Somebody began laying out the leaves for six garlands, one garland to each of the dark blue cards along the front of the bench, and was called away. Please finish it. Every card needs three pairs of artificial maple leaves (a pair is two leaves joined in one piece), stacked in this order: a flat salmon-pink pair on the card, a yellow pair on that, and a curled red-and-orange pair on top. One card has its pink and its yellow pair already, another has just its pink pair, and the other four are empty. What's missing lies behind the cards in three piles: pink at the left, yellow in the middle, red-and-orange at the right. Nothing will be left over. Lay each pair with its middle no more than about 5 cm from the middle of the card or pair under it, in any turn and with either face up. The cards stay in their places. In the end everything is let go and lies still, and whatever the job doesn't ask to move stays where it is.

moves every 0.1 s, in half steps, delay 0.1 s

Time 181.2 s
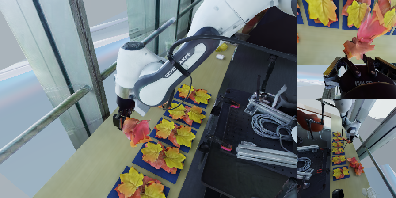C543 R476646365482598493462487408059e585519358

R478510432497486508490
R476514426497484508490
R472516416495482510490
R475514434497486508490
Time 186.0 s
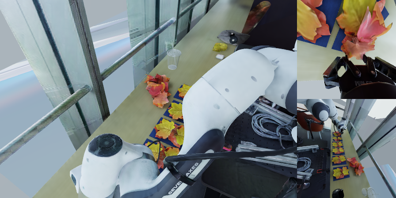C543 R458664280474593473503473404059e576557329

hold
R501498502499500498524
R501498502499498498524
R505484506499500498524
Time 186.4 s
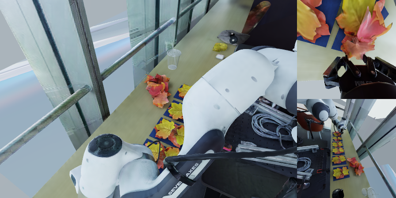C543 R458664279474593473503473404063e576557329

R508472509498500501515
R518440521498500501513
R527412535499500498507
R541414560499504496507
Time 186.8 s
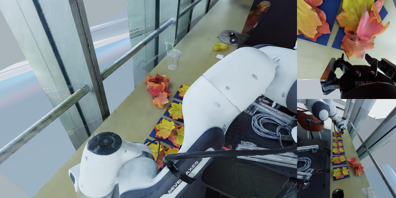C543 R457662280474593474502473404085e576554330

R551428580498508494500
R561448593496510493500
R560468573496508493500
R564474569495514491500
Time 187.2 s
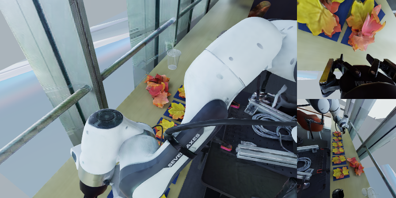C543 R458653292474594476498475403090e577542335

R563474564492520491500
R564470572491528489500
R554472554493522492500
R553470562495524491500
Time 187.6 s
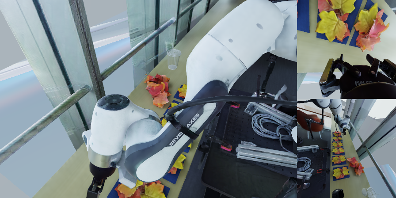C543 R463651303476594477488473404090e578535340

R554470569495528491500
R555472574497532490500
R556470584497534490500
R559470587495536488500
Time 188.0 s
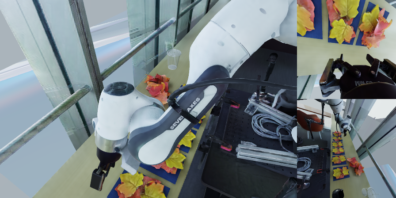C543 R467649313478595479473474407090e580529344

R558470582495536488500
R562470584495536488500
R562470584495538488500
R562470579495536488500
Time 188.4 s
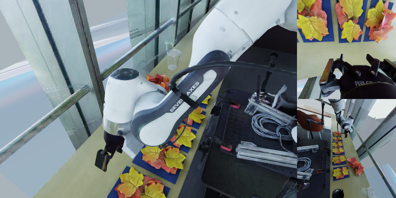C543 R470647327479596483456475414090e582523347

R563470580495536488500
R566470580495536488500
R564470577495536488500
R564470577495536488500
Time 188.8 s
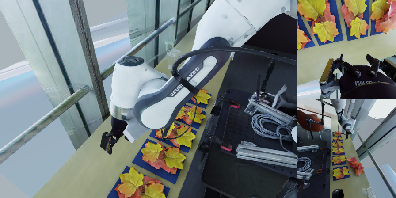C543 R475645340480597487439477424090e585518350

R564470577495538488500
R563472573497536490500
R561474574497536490500
R562474576497538490500
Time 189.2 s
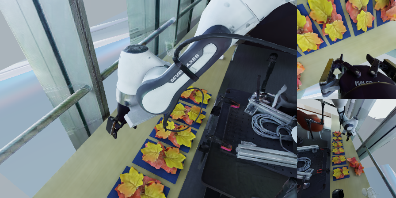C543 R479643354482598491425480436090e587514352

R558474571495536491500
R560474573495536491500
R560474573496538493500
R557476570496536493500
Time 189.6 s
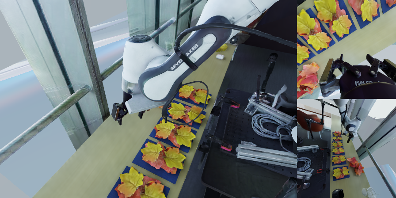C543 R484640367485599495414484451090e589511354

R557476570495538494500
R558476571495538494500
R556476568495536494500
R557476570495538494500
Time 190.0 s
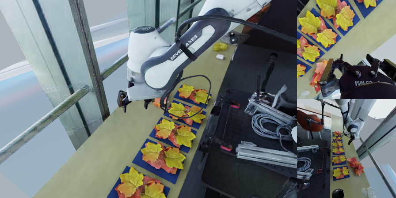C543 R488638381487599498406487468090e591509355

R556476568496538495500
R553478565496536495500
R553478565495538497500
R553478568495538497500
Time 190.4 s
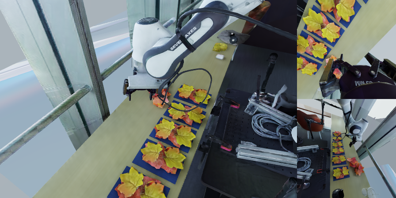C543 R493636394489599502402490486090e593508357

R552480564496538498500
R552480566496538498500
R550480565496538498500
R548482562496536498500
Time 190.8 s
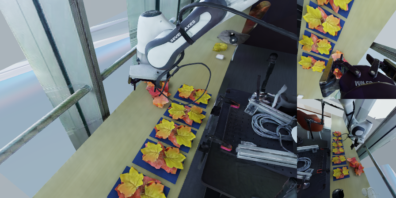C543 R498634407491599506401491505090e593507359

R546480563496538498500
R543480566496538501500
R539480564496536501500
R537482568496538501500
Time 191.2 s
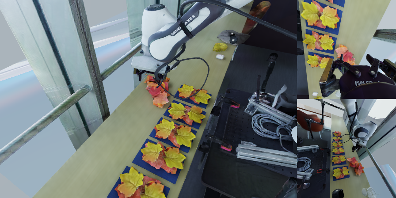C543 R503631420494599510403492523090e594507361

R537482571496538501500
R532484568497536503500
R531488570497538503500
R531492573500538503500
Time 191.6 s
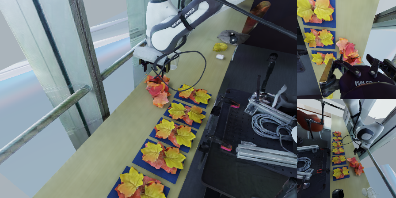C543 R509628433496599513409491541090e595507364

R527496572498536501500
R525498576500536503500
R525500579500536503500
R525502581500534503500
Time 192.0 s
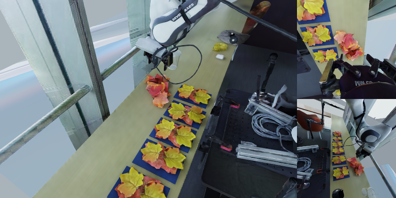C543 R513625445498599516418489557090e595507366

R525502579498530504500
R521504574497524503500
R518504564497518503500
R508508540495512504500
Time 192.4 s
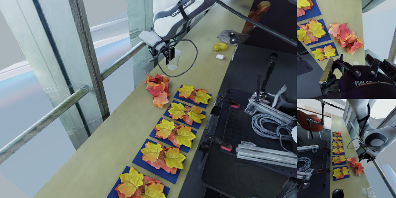C543 R518623458500598518428487568090e595509369

R505510530495508504500
R504510523494506502500
R507510523494504502500
R507508523494504502500
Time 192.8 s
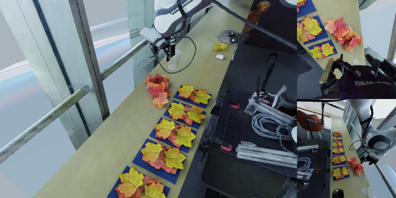C543 R519622463500598519430487571090e594511372

R507510520494502502500
R506510516494502502500
R505510515494500502500
R505510515494500502500
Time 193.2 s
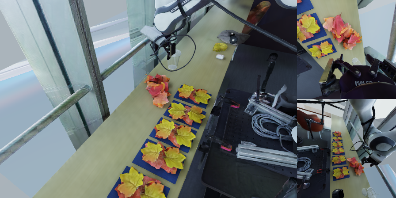C543 R520621467501598519432487572090e594512373

R503510513494500502500
R502512509493498504500
R501512504493498504500
R500514500493498504500
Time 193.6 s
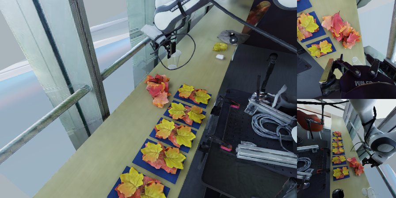C543 R521621469501598520432486572090e594513374

R500514497493496504500
R499514496493496504500
R499514496493496504500
R500512497494498502500
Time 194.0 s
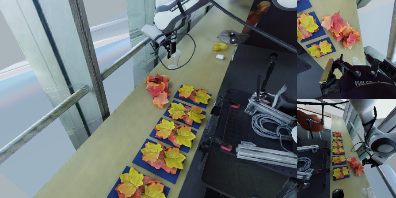C543 R521622469501598519432487572090e594513375

R500508497
R497504497
R496500495
R496498495
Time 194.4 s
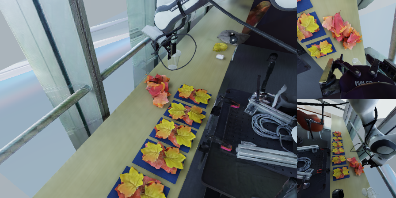C543 R521623469500599517432488572090e594514376

hold
hold
hold
hold
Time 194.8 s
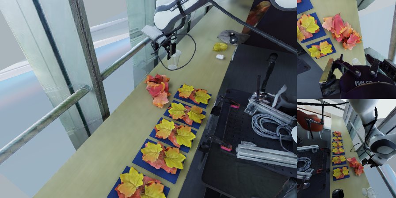C543 R521623469500599516432488572090e594514376

R504506489502496499494
R505514478502490499494
R505520466503474495500
R507526459506460492500
R510524460511450491500
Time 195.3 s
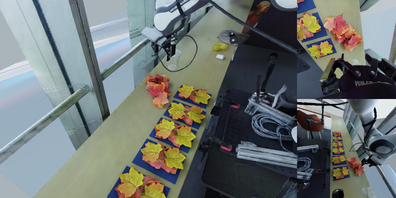C543 R520625466500599515427489567084e594514375

R513520460512446490500
R515514459511444488500
R517508459511444488500
R517504459510444487500
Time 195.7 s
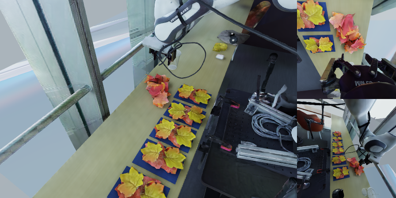C543 R520630462501598519412492546084e593514373

R519504457510444487500
R518504456510442487500
R518506456510442487500
R518506456510442487500
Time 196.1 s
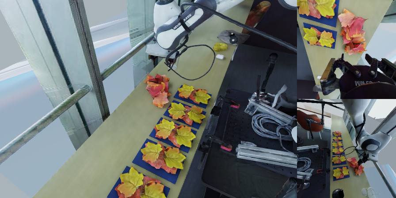C543 R520632458502597523402498520084e593512371

R518508456510442487500
R518506456507442486500
R518506456507444486500
R517506459508444485500
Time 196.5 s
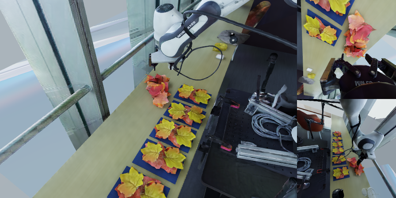C543 R521635453503596526400505493084e593511369

R517506459508442485500
R516506457507442484500
R515506456507442484500
R515506456507442484500
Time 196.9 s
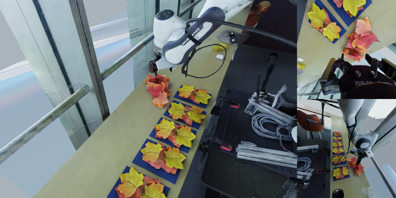C543 R521638449504595529407514467084e593510368

R515506456506442482500
R515506456506444482500
R515506456506444482500
R515506456506444482500
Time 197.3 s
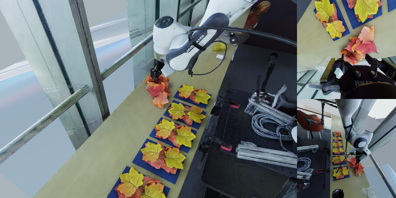C543 R522641444506594533421524444084e593510366

R513506454506442482500
R513506454504442480500
R513506454504442480500
R515508456504444480500
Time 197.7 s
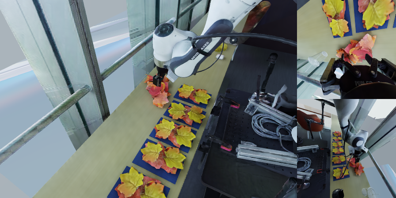C543 R522644440507593536441533426084e593510364

R513508457504444480500
R513508457503444479500
R512510456503444479500
R510512457503444479500
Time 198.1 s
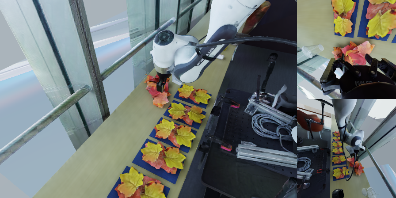C543 R523646435508592540466540415084e592510363

R512512458503444479500
R512516458502444477500
R512520458502444477500
R510534457502450480500
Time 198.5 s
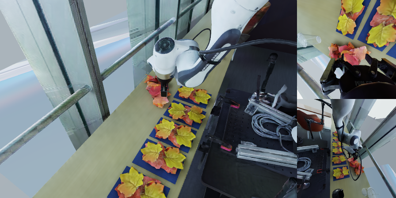C543 R524649431508590543494543410084e591510361

R511548454503456482500
R508542464501468489500
R507548484500480494500
R506546500502486499500
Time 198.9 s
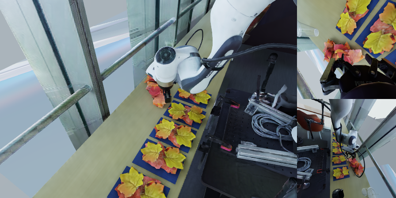C543 R525654426509589544514543411084e590512360

R503536510501490502500
R500534516501492502500
R496530520503494503500
R496526520503494503500
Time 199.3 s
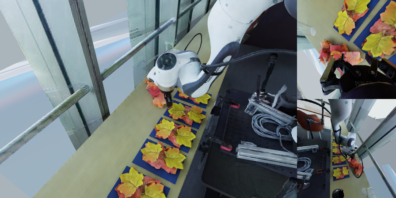C543 R527659426510589544516542411084e588515360

R494524518503492503500
R495524515503492503500
R493522514503492503500
R493520514503494503500
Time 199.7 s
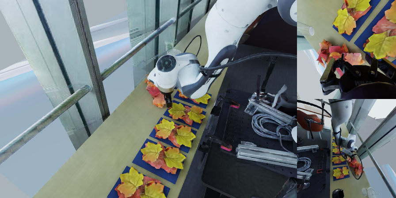C543 R527662427510589544516542411084e587518361

R495520515503494503500
R495514512503494503500
R495510510501494504500
R492506507501494504500
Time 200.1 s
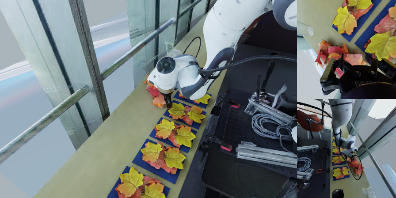C543 R527664429510589544516542411084e586520362

R494504505501494504500
R494502502503494503500
R494504502503494503500
R497504503501494502500
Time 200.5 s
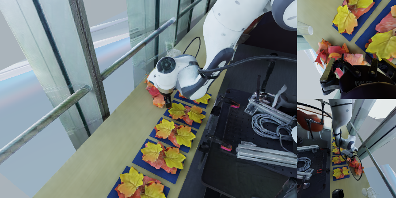C543 R526665429509589544517543411084e586520362

hold
hold
hold
hold
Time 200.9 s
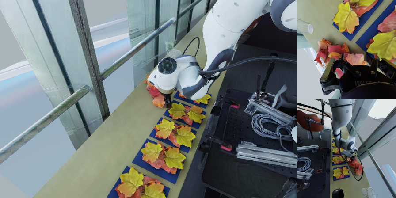C543 R526665430507589545519543412084e585521362

R500496497
R500498497
R503498497
R504498499
R504498499
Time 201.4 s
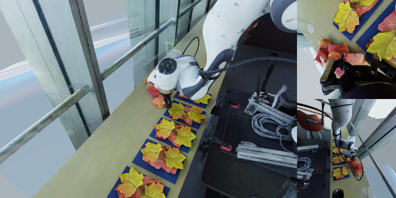C543 R526665430507589545519543412084e585521362

R504498499
R504498499
R503500497500502500460
R503498497500502500460
R503498497500500500460
R502498499500500500468
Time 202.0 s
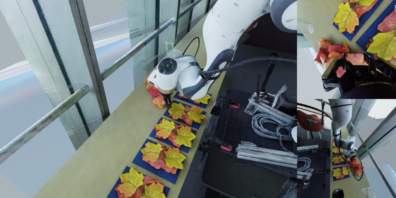C543 R526665430507589545518543412066e585521362

R502498499500500500478
R502498499500500500482
R502498499500500500483
R502498499500500500483
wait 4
R502492499
R500484500
R500466500
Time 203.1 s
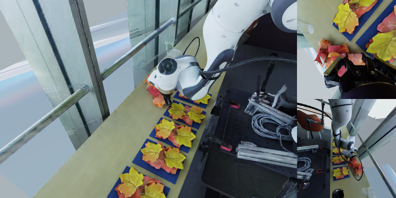C543 R526665429507589545518543412055e585520361

R498450501
R499424498
R502406496
R500402463
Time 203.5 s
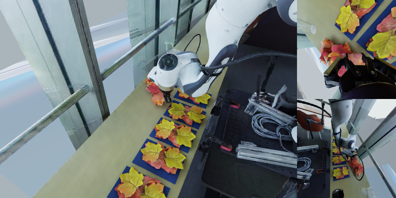C543 R525659429506589545517544412055e588516361

R498406430
R500432429
R503458439
R506480461
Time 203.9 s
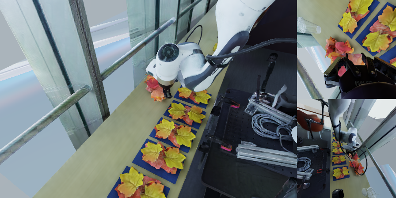C543 R523647422505589546518544412055e593508357

R507492478
R504494483
R501494489
R499492490
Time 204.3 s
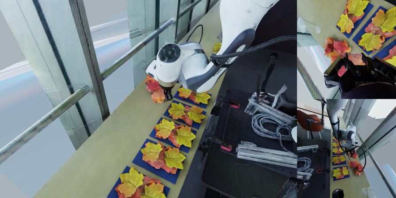C543 R524646418506589546519544412055e594505355

R499492493
R499492496
R500494497
R500494497
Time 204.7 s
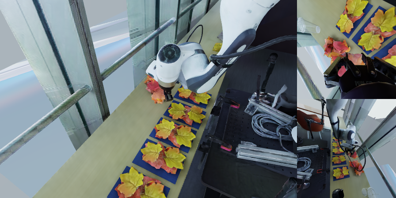C543 R524646417506589546519544412055e594505355

R497494497
R497496497
hold
hold
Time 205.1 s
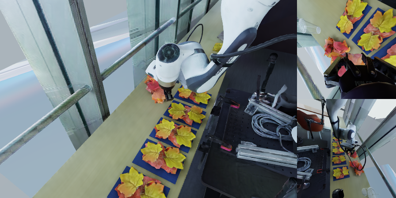C543 R524645417507589546519544412055e595505355

R497502503
R498504504
R497504503
R497502503
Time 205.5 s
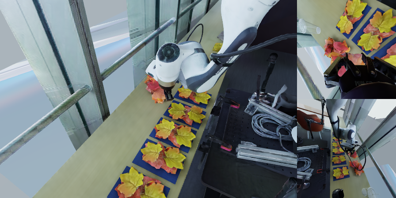C543 R524645417507589545518544412055e595504355

R496502501
R496502501
R497502500
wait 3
R497504487
R493504474
R488504447496492495490
R485504424496486493490
